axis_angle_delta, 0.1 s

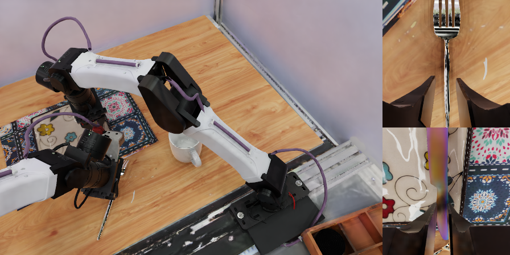R 403 12 55, 30 0 -95, 0 -100 0, 15. L 209 42 29, 30 -25 -92, -63 -78 1, 28. Camera -147 -38 721, 51 -23 -83, -46 -89 -4

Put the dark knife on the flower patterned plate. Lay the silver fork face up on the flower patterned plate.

right position: 0.0 -0.4 -1.2; rotation: -0.65 -0.11 -0.75 1.3; gripper: 0.0
left position: 0.2 -0.4 -1.4; rotation: -0.47 -0.71 0.53 1.4; gripper: 2.8
